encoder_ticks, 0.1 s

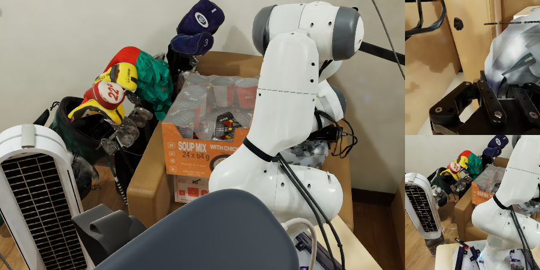R joints -32 33 -19 -127 -39 170 35, 366 -460 102, -2 -36 -93, 69 67 -28, 26. Camera -429 326 1045, 70 -28 -66, -38 -93 0
1681,2424,1836,605,1602,3983,2447,26

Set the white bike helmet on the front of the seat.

1683,2430,1835,612,1602,3986,2450,0
